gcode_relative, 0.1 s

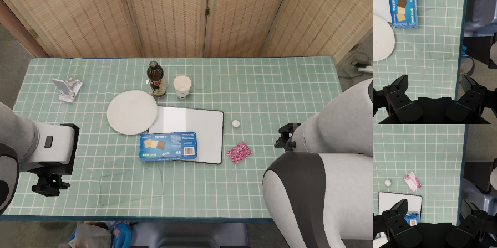R 332 -252 313, 0 1 -100, -100 -1 0, 85. L 333 259 312, -1 1 -100, -100 -2 1, 85. Camera 224 -33 853, 37 1 -93, 0 -100 -2

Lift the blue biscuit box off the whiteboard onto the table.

T1 G91 G1 X3.2 Y4.1 Z-5.0
T2 G91 G1 X3.6 Y-2.2 Z-6.5
